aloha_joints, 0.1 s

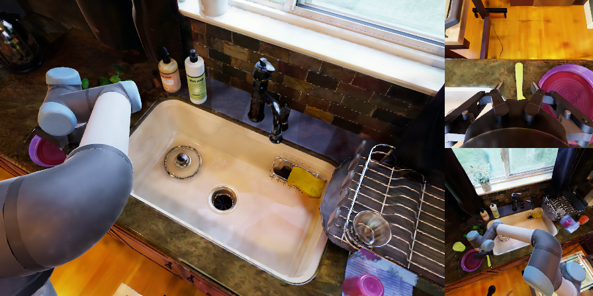R joints -135 -52 78 -99 -75 -138, 590 -317 39, -2 38 -92, 100 0 -2, 64. Camera -18 -148 805, 27 -47 -84, -88 -48 -1
[-2.362, -0.903, 1.363, -1.732, -1.314, -2.401, 0.75]

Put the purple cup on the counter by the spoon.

[-2.389, -1.012, 1.400, -1.680, -1.343, -2.428, 1.00]
